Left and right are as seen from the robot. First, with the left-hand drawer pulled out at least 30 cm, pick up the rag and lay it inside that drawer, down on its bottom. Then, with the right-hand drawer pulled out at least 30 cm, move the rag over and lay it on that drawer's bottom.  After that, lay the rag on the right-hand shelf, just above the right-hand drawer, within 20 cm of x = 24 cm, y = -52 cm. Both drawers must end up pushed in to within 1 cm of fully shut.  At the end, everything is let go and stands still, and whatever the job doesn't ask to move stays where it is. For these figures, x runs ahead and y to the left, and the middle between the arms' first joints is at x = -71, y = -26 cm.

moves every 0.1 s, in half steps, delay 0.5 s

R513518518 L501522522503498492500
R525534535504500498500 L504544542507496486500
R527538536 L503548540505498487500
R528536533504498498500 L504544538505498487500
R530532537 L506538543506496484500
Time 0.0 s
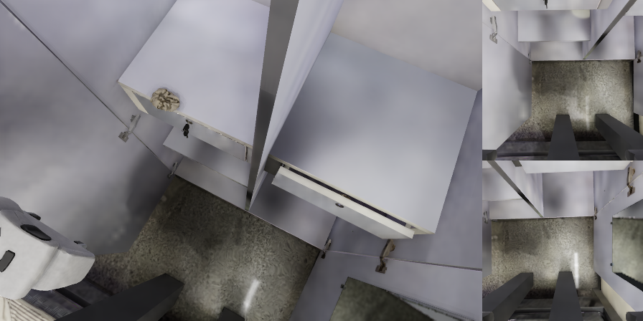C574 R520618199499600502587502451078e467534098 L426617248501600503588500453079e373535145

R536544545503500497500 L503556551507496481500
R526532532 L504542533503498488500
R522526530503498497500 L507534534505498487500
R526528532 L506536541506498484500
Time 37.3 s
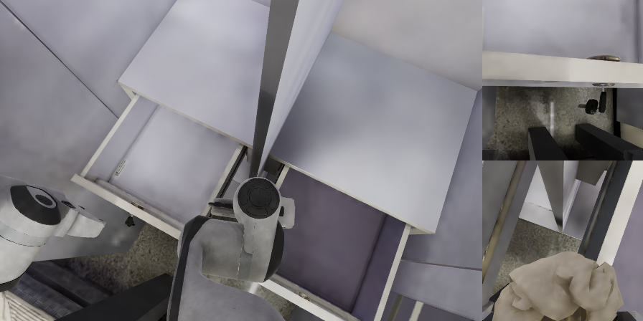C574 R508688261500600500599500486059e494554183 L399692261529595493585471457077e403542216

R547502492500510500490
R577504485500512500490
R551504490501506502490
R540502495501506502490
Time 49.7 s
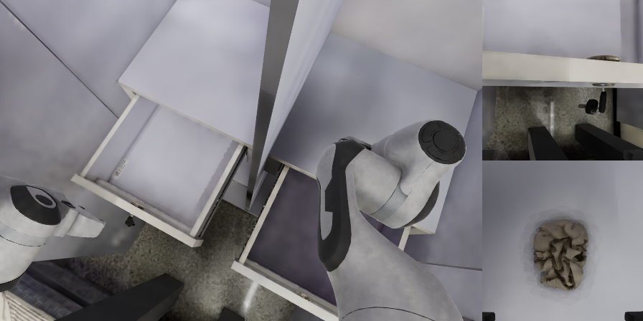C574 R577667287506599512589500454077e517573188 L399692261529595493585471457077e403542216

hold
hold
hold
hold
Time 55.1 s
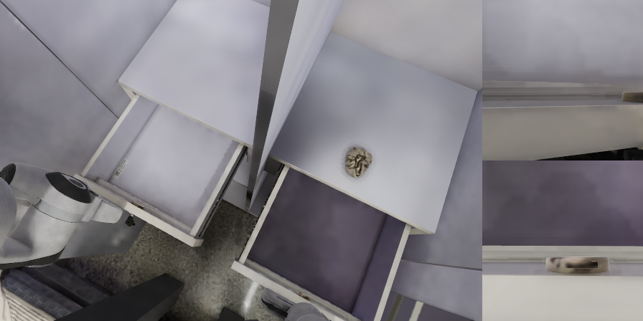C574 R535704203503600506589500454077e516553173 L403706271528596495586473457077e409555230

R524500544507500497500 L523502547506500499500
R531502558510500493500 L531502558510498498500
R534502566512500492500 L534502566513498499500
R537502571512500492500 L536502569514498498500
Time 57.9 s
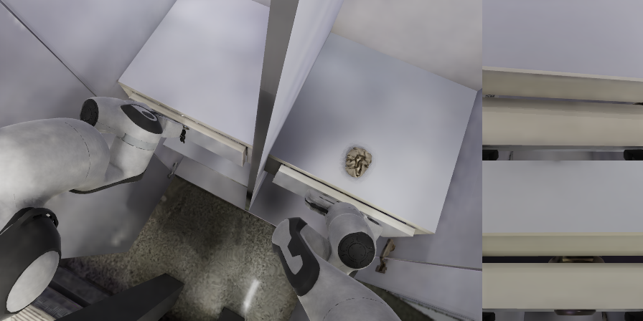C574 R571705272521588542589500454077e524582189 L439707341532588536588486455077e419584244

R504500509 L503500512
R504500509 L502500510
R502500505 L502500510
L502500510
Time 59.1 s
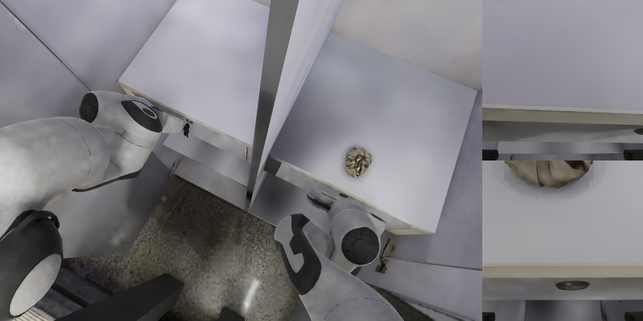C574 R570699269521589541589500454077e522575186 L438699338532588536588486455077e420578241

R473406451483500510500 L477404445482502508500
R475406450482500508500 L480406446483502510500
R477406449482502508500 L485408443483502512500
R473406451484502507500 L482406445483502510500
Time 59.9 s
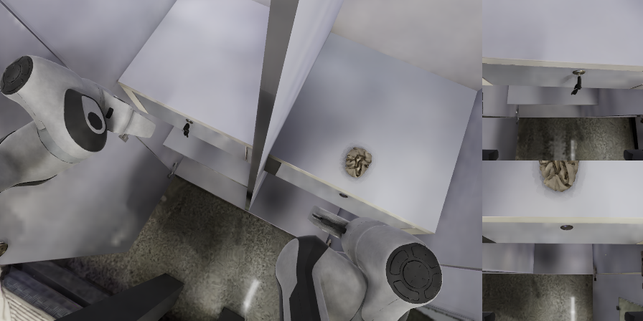C574 R560662251510597521589500455077e507543165 L431662317524596516588486454077e414546217

R500494500 L499494503
R499496498 L496498500
hold
hold
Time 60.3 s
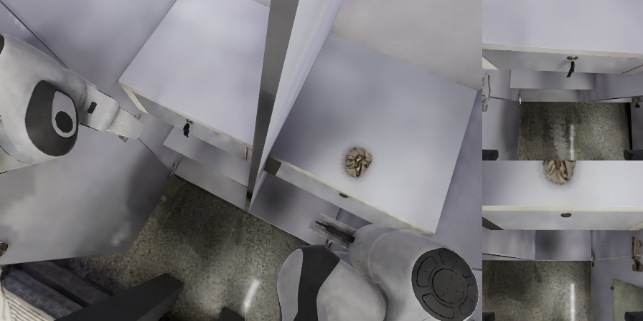C574 R557654246507599515589500454077e501537157 L429654312519598509588487455077e410539209

hold
hold
hold
hold
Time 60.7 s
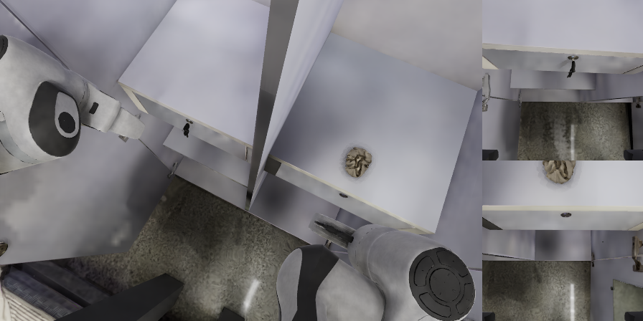C574 R557653245508599515589500454077e501537157 L429653312520598509588486455077e410540209

hold
hold
hold
hold
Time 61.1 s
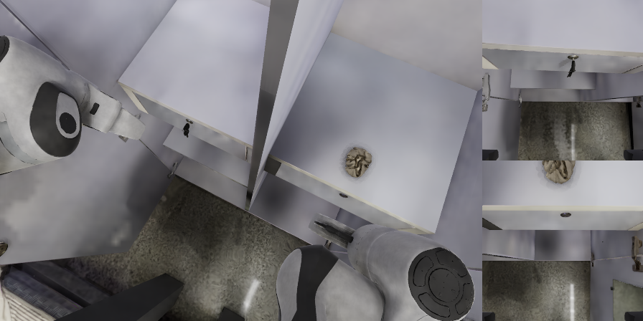C574 R557653246508598515589500454077e501537157 L429653312520598509588486455077e410540209

hold
hold
hold
hold
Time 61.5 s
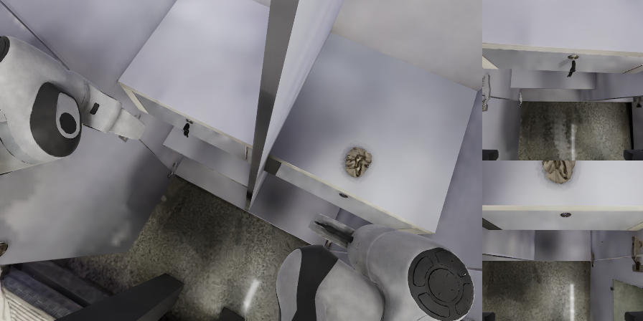C574 R557653246508598515589500454077e501537157 L429653312520598509588487455077e410540209

hold
hold
hold
hold
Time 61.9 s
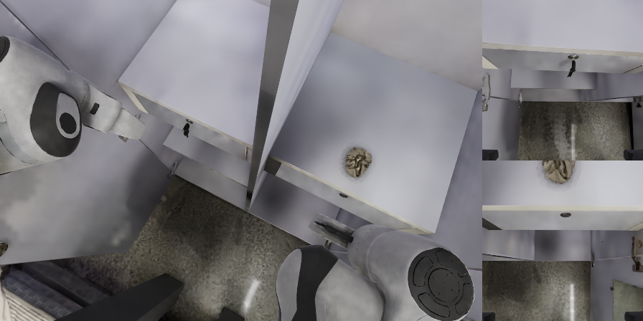C574 R557653246508598515589500454077e501537157 L429653312520598509588487455077e410540209

done
